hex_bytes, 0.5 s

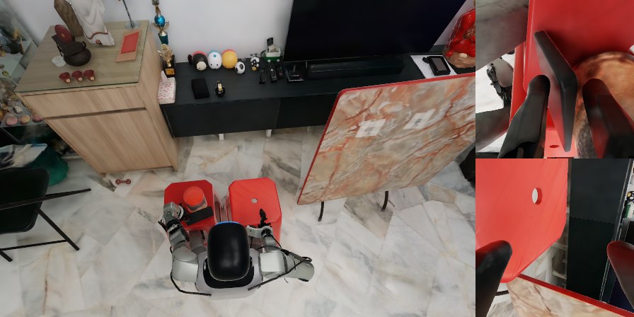R 116 1167 398, -9 51 85, -5 -86 51, 72. L -264 1221 421, 23 96 15, -32 -7 94, 25. Camera 1289, 0 84 54, 100 0 0

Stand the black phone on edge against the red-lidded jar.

80080080080080080000080482B8097B17F086EA72
